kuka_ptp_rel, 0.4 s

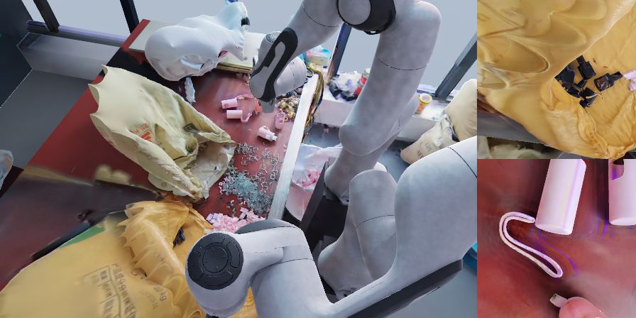R joints -37 7 4 -158 13 172 -23, 342 -383 94, 13 -3 -99, 37 -92 8, 22. L joints 14 -33 21 -152 13 119 69, 298 361 312, 0 -1 -100, 2 -100 1, 78. Camera 248 471 1002, 11 -53 -84, -98 -20 0

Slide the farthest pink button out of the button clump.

R: PTP_REL {A1 10.18, A2 -1.69, A3 -10.21, A4 -4.09, A5 -22.34, A6 5.35, A7 6.14}
R: GRIP(22.3)
